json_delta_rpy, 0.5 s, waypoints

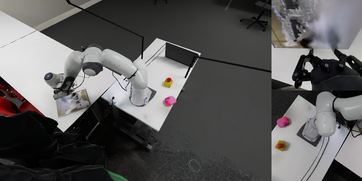R 635 324 -19, 19 -11 -98, 51 86 0, 88. Camera -336 568 1052, 32 -50 -81, -84 -54 0

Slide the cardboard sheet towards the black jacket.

{"arm": {"position": {"x": -4.8, "y": 6.2, "z": -1.0}, "rotation": {"roll": 0.0, "pitch": 0.1, "yaw": 1.0}}}
